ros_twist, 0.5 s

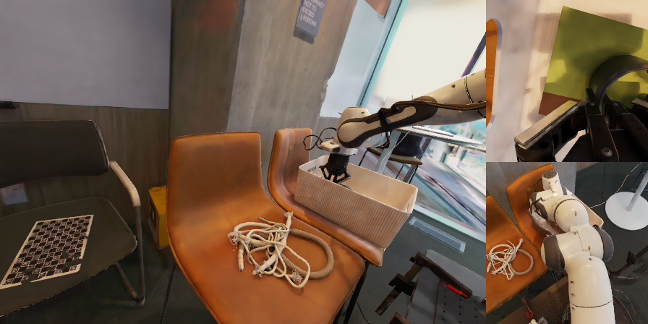R 707 -272 20, -3 -3 -100, -93 -37 4, 9. Camera 393 546 398, 68 -62 -39, -61 -78 16

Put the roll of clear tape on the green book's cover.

twist: {linear: {x: -0.001, y: 0.000, z: 0.002}, angular: {x: -0.01, y: -0.01, z: 0.01}}
gripper: {position: 0.032}
